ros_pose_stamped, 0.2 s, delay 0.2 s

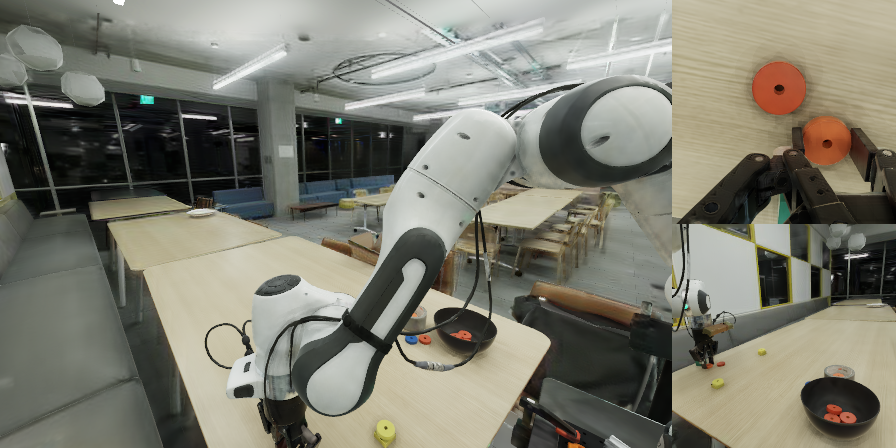R 498 362 16, 0 0 -100, -99 -15 0, 36. Camera 168 558 547, 70 -68 -24, -70 -72 -1
pose: {position: {x: 0.4982, y: 0.3616, z: 0.0158}, orientation: {x: -0.757, y: 0.653, z: 0.000, w: 0.001}}
gripper: {position: 0.0356}

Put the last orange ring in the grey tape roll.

pose: {position: {x: 0.5034, y: 0.2996, z: 0.0821}, orientation: {x: -0.696, y: 0.718, z: 0.003, w: -0.003}}
gripper: {position: 0.0000}
